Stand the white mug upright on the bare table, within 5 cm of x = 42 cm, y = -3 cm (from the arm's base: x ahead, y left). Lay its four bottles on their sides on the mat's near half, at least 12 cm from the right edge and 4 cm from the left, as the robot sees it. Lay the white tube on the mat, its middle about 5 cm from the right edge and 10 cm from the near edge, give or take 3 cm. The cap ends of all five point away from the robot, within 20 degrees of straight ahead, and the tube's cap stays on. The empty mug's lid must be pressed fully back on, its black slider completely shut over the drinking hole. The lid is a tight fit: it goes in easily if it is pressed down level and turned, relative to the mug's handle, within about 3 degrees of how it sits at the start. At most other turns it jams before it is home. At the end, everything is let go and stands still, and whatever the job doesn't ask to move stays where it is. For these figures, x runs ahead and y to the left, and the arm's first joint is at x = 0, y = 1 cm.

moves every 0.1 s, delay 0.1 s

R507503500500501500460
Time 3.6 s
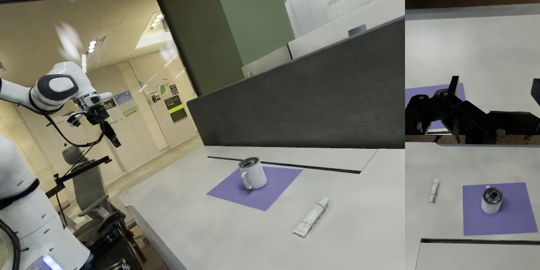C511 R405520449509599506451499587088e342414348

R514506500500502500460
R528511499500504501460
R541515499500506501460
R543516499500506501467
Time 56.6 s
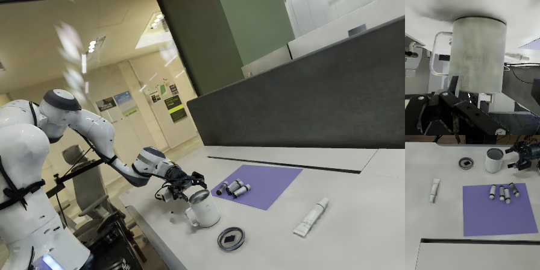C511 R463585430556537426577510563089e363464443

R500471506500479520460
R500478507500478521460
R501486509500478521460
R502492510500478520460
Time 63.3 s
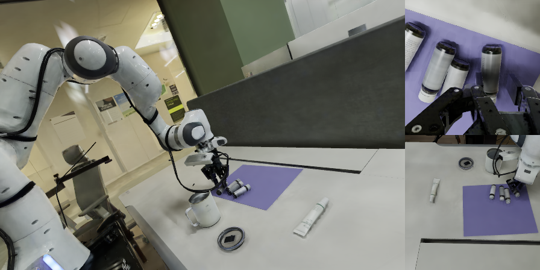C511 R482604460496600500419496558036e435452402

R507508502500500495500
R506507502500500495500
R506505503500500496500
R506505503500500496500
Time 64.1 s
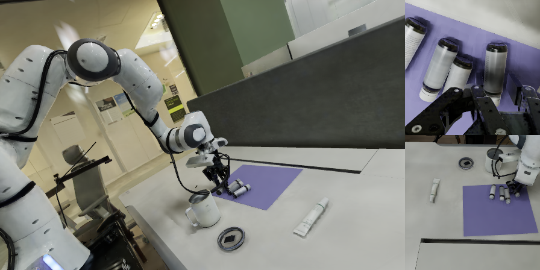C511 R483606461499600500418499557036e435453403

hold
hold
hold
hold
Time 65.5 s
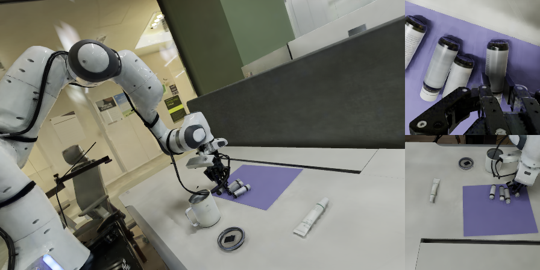C511 R484606461500600500419500558021e435454403

hold
hold
hold
R499495499
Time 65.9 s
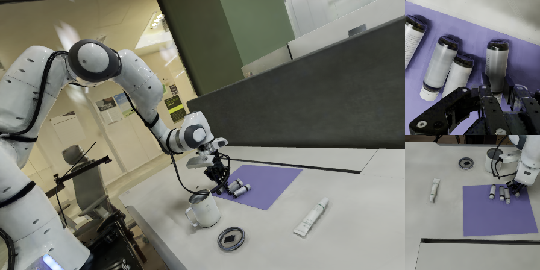C511 R484606461500600500419500558021e435453403

R499489499
R500476499
R500463498499500500490
R501459498499504500490
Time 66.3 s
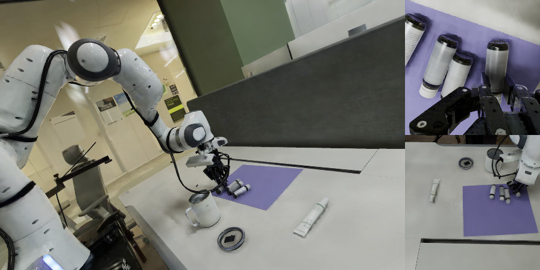C511 R484603462499600501418499558021e435451402

R500459497499507500490
R500471499500514500490
R500483500500521500490
R500497502499524501490
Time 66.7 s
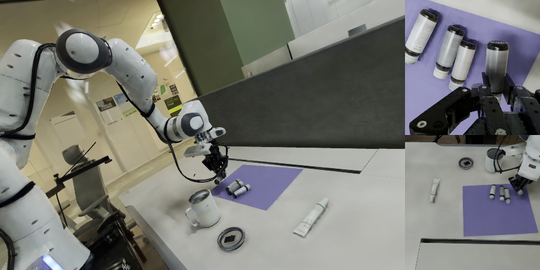C511 R487594463500600501424499565021e433447400

R502507504499525501490
R503516504499520500490
R505522506499515499490
R506525506499511499490
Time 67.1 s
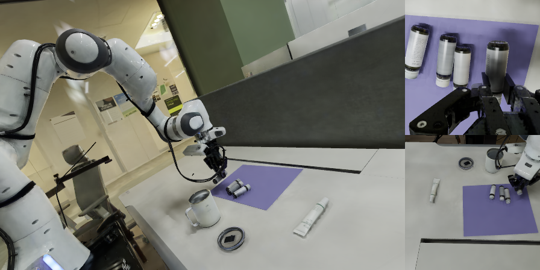C511 R486596463499600500437499578022e433448401

R507520507500508499490
R507518507500506498490
R507515506500505498490
R507514506500504498490
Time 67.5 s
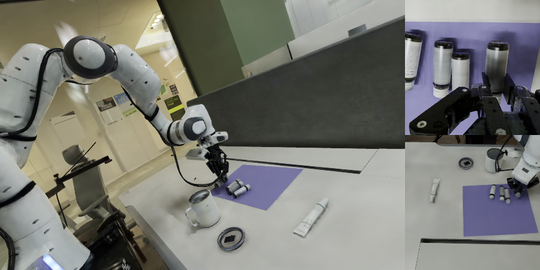C511 R486601463498600499440499580022e434451403

R506514506501504498490
R506514506501504498490
R506511506501504497490
R506511506501504497490
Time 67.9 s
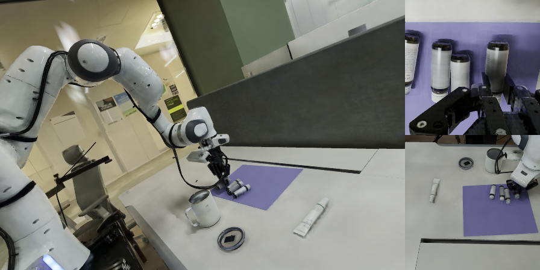C511 R486603463497600499440499580022e435453404

R506511506501503497490
R506509506501503497490
R506507506501503497490
R506505506501503497490
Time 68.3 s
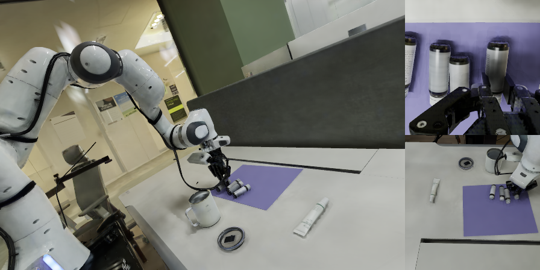C511 R486605463497600499441499580022e435455404

R506504506501503497490
R506504506501503497490
R506504505501503497490
R504504505501503497490
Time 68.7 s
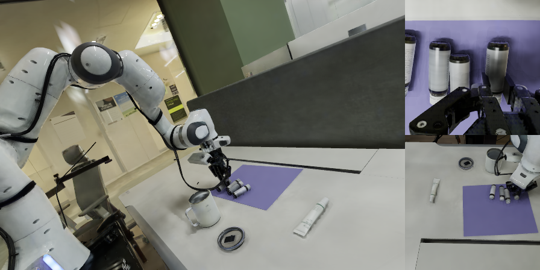C511 R487605464498600500441499581022e435455405

R502503503
R501502502
hold
hold
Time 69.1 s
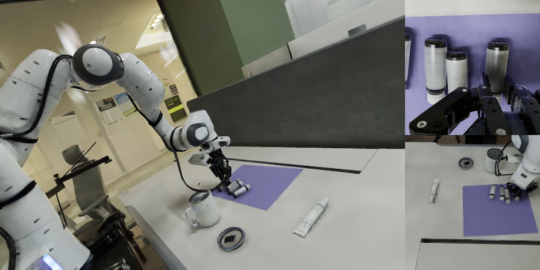C511 R488606465500600500443500582022e434456407

R500500499500500500514
R500500499500500500510
R500500499500500501510
hold
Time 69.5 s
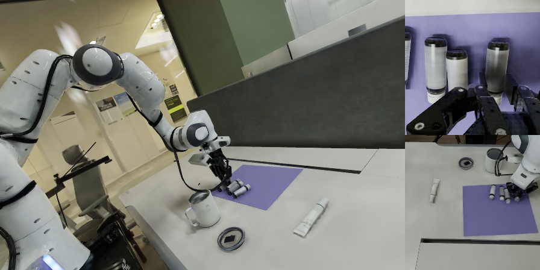C511 R488606465500600500443500582032e434456407

hold
hold
hold
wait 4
R498493500
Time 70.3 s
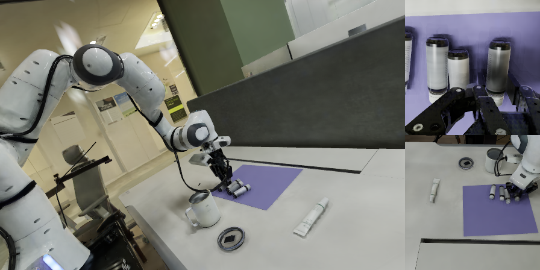C511 R488606464500600500443500582032e434456406

R498486500
R501473495499499500517
R503461489499499500517
R508457477499499500514
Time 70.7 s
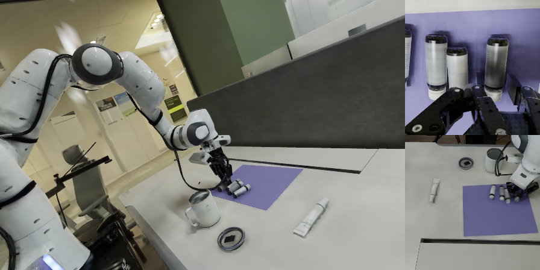C511 R490603465500600501444499583043e434454405

R510458466499499501505
R508465462
R509472458
R509477457
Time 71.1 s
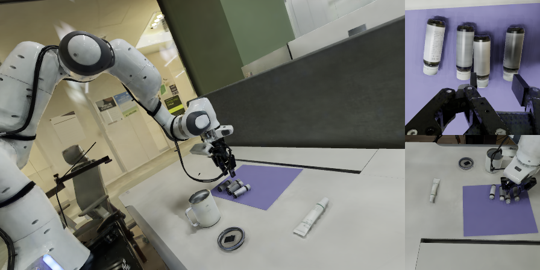C511 R497594457501600501445499583048e434448399

R509479456
R503484467
R504485467499499501500
R506486465
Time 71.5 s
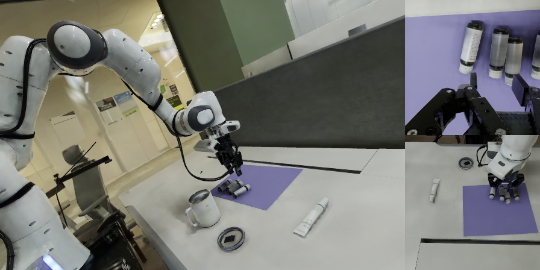C511 R503590446501600501445499584048e435445393

R509486460
R513487455
R514489453499499501500
R515491454
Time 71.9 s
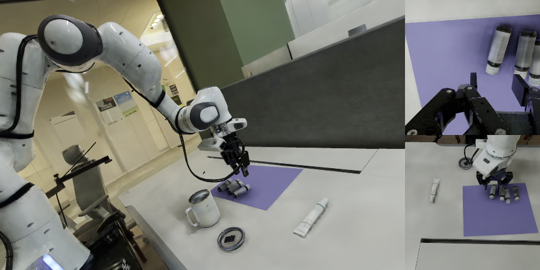C511 R509589435500600501446499584048e437444388

R507492468
R508493470499499501500
R511493469
R515493463
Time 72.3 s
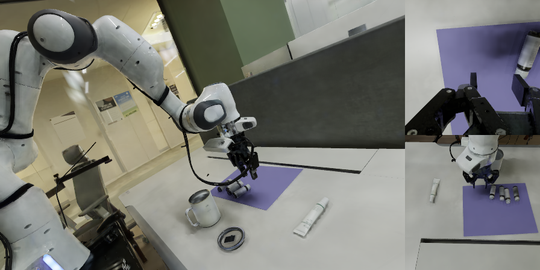C511 R514589425500600501447499584048e438444382

R513493470
R515494468499500500500
R516496467
R519497462
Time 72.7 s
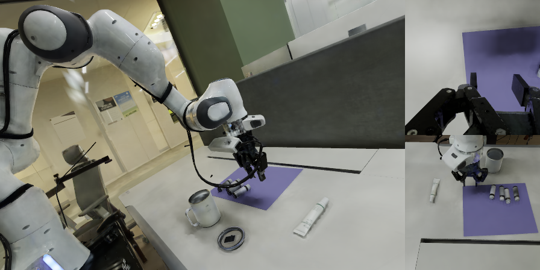C511 R519587415500600501448499585048e439444378

R515498471
R517500469
R519501468499499501500
R522501463
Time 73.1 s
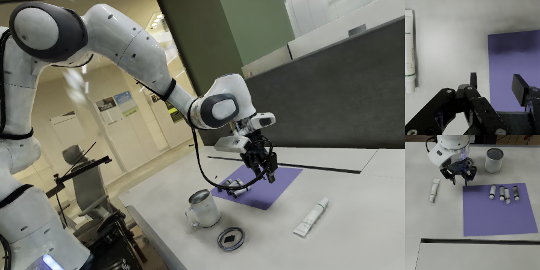C511 R524587405500600501448499585048e440445373

R517501471
R518501469
R519502468499499501500
R522501464
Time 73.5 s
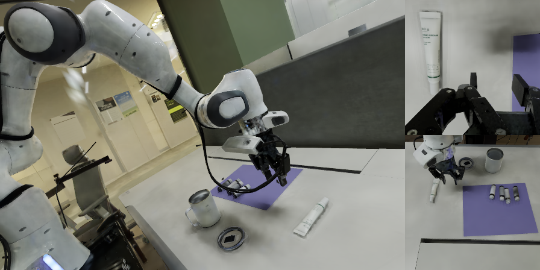C511 R530587395500600501449499586048e442447369

R518501472
R517501474
R515502477500499501500
R514501478
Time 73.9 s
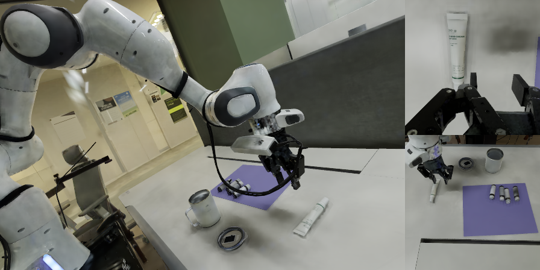C511 R535587387500600501449499586048e444450366

R513501479e504508500
R512501482e504507501
R509501487
R507501490498499500500
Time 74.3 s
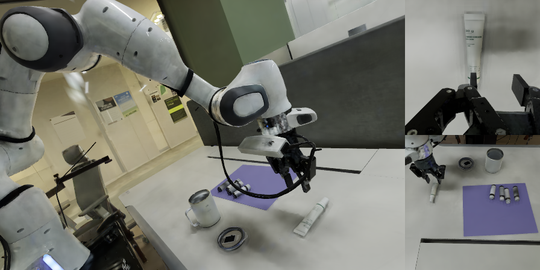C511 R539587381500600502450498587048e445452364

R506501492
R506500491
R506500490
R506500489
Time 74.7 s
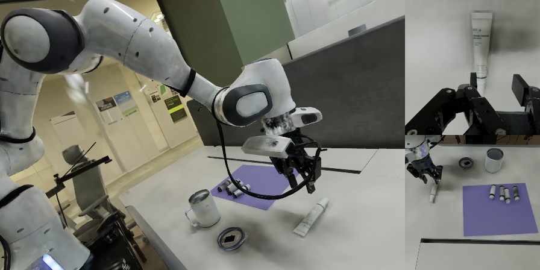C511 R540587379500600501451499587048e445453364

R504500491
R503500494
R501500496
R500500497
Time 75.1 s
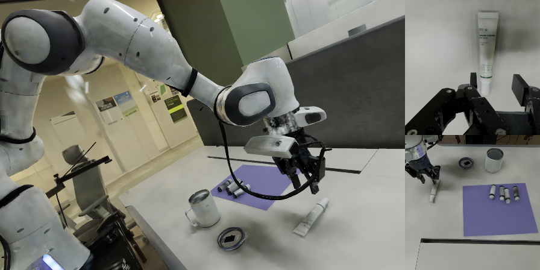C511 R541587377500600501451499587048e445453364

R500500497
R500500497
R500500498
hold
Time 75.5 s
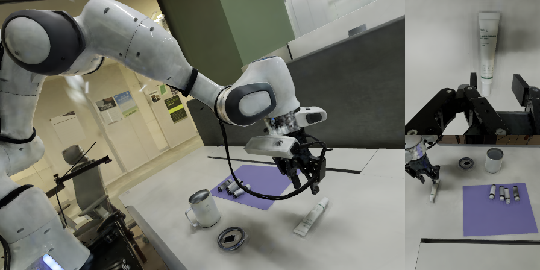C511 R541587377500600501450499586048e445453364

hold
hold
hold
hold
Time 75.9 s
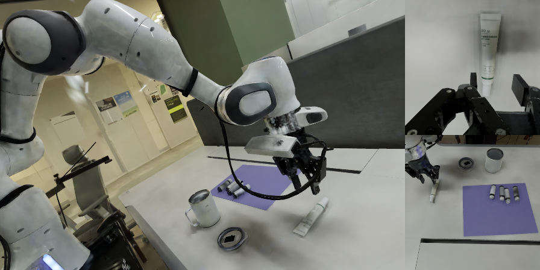C511 R541587377500600500449500586048e446454364

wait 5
R500505500
R499511500
R499523499
R499532499500499500500
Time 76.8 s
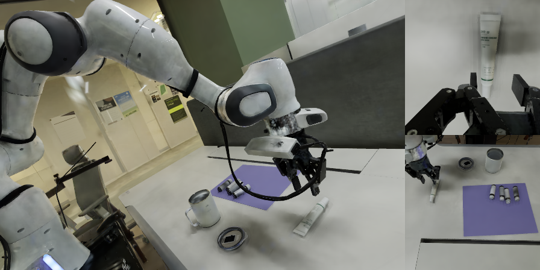C511 R540589377499600500449499586048e446455364

R501528500
R504528500
R507524501500499497500
R508522500500499496500
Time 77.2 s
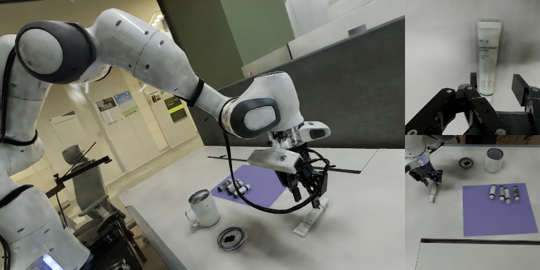C511 R539598376496600500449498586048e448460364

R508519500500498496500
R508516500500498496500
R507513500500499496500
R507512500500499496500
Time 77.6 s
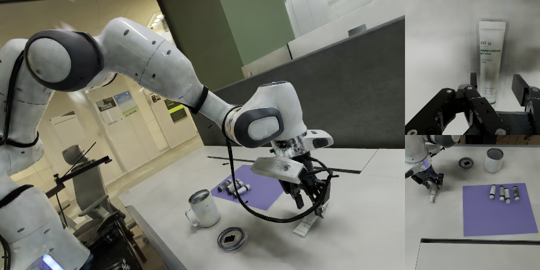C511 R539603377496600501449498586048e449464364

R507511500499499496500
R507509500499499496500
R507509500499499497500
R507508500500499497500
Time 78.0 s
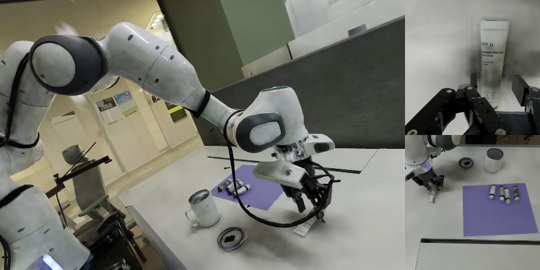C511 R539605377497600501449498586048e450466365

R506506500500499497500
R506504500500499497500
R505503500500499497500
R505501500500499497500
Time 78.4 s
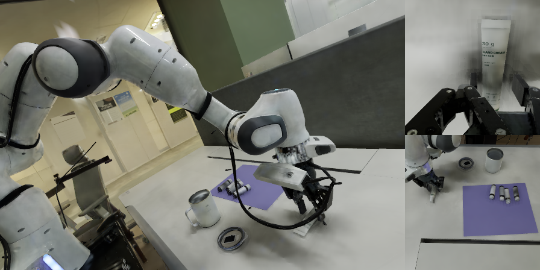C511 R539607377497600501449498586048e450467365

R505501500500499497500
R504501499499499497500
R502501499
hold
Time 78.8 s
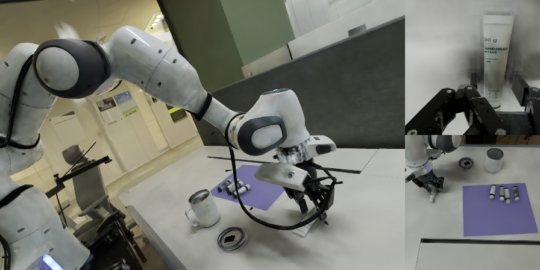C511 R541607377499600501448499586048e450467365

hold
hold
R498499499
R498499500
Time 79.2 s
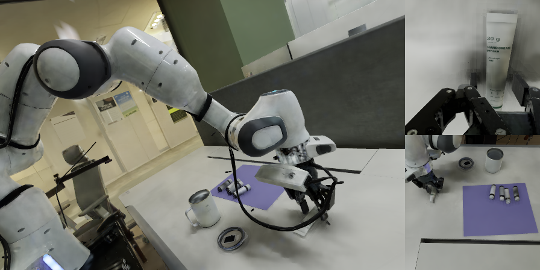C511 R541607377500600500447500585048e451467365

R498499500
R498499500
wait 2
R499498500
R499498500
R499498500500501500460
R499498500500500500460
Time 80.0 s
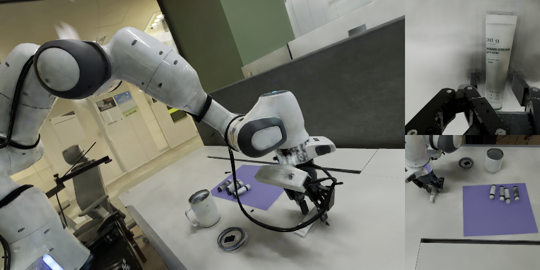C511 R541607377500600500448500585045e451467365

R499498500500500500460
R499498500500500500464
R500499500500500500473
R500499500500500500475
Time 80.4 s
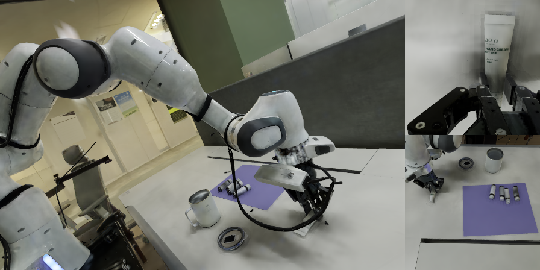C511 R540607377500600500448500585025e450467365

R500500500500500500475
R500500500500500500475
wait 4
R501495500
R501489500
R500477500
R499467501
R495463508
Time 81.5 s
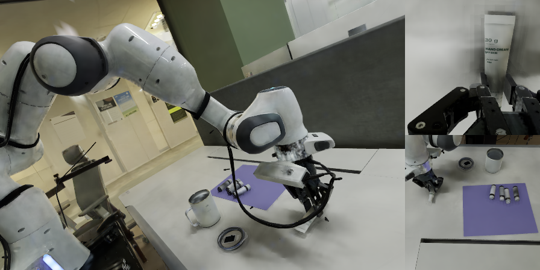C511 R542603377501600500448501585025e449464365

R491463516
R485474530501499503490
R482484542501498504490
R482493539501498504490
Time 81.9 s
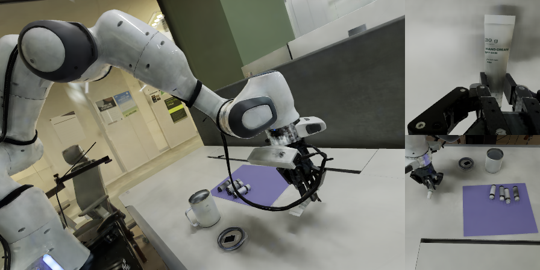C511 R541593383503600500447502585025e447457367

R482498541501499504490
R484501541501499504490
R486501539501499503490
R487500542
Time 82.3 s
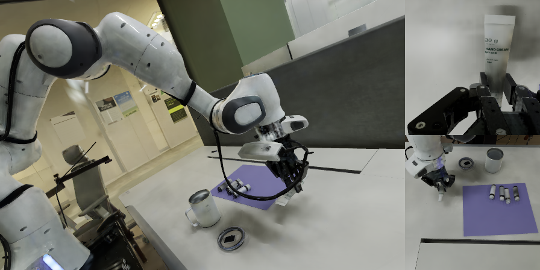C511 R537594395502600500446501584025e446456373

R487500544500498502490
R488499541
R488500543
R489501543500499502490
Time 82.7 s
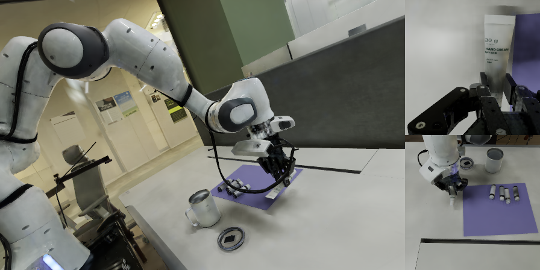C511 R533594408501600500444501583025e445456379

R490502539
R490506540501499502490
R492509538
R494511532
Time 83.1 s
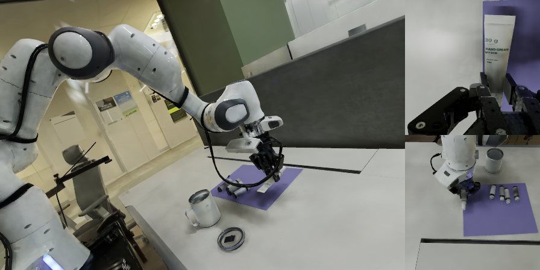C511 R530594420501600500443501582025e444456384

R497517525500499502490
R500521519
R503523515
R506521512
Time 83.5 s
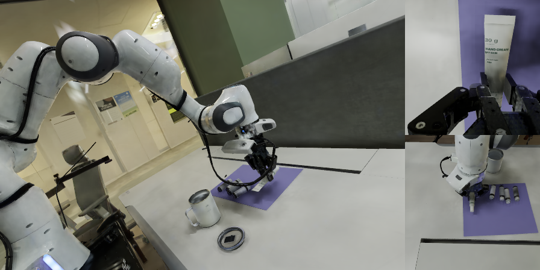C511 R526597426500600499443501582025e444458387

R508520509
R509518507
R509518505
R509518505
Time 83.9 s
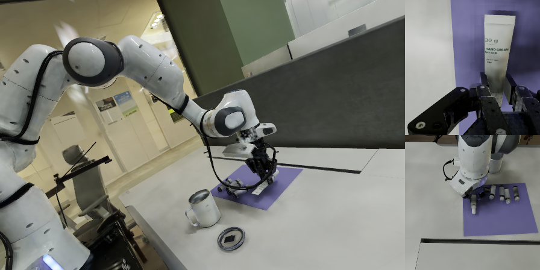C511 R526601427499600499443500582025e445461388

R509517505
R510516505
R510516505
R510513505
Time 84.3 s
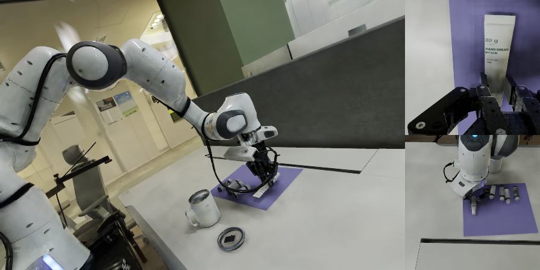C511 R526604427499600499443500582025e446463388

R509511505
R509509505
R509508505
R509507504
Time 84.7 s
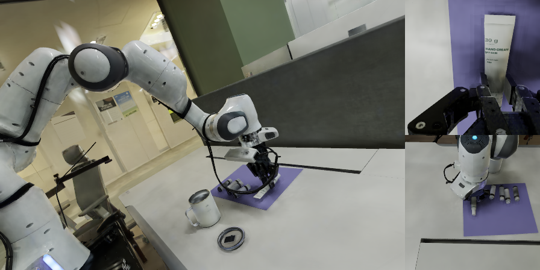C511 R526605428499600499443500582025e446464388

R508508504
R507507503
R505506503
R503503502
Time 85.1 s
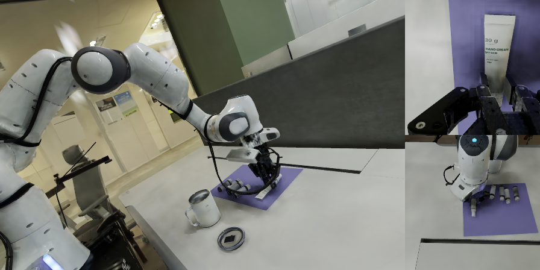C511 R528606428500600500443500582025e447466388

hold
hold
R498499499
R497499499
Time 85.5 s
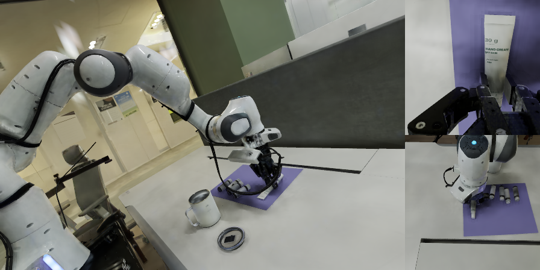C511 R529607429500600500443500582025e447467389

R497499499
R497499499
R497499499
R497499499
R497499499
R497499499
R497499499500500501518
R497499499500500501518
R498499499500500500518
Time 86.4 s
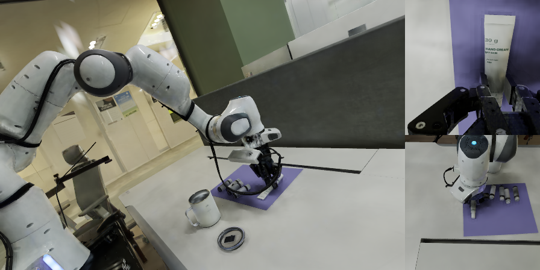C511 R528607429499600500443500582032e447467389

R499498500501500500511
R500498500
R500498500
hold
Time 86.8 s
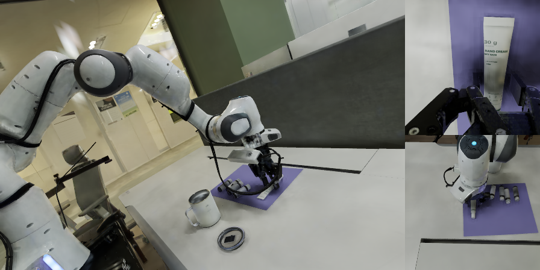C511 R528607429499600500443500582043e447467389

hold
hold
hold
hold
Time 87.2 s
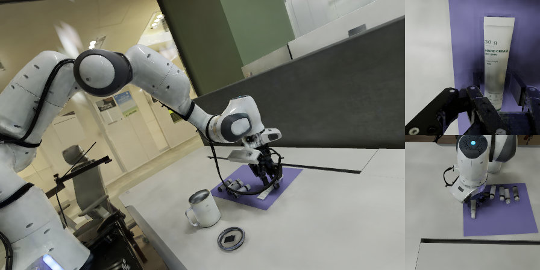C511 R528607428499600500443499582043e447467388

hold
R500493501
R500487501
R497474497500501499491
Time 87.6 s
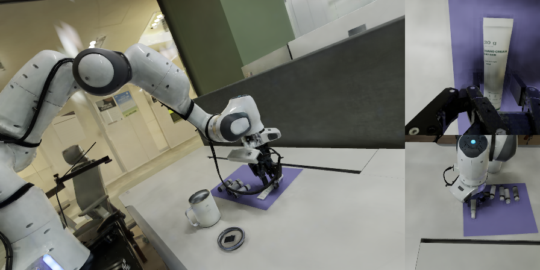C511 R528605429499600500443499582043e446465388

R493463493500503500491
R481458482500508500493
R470456473500513501500
R461464468500518501500
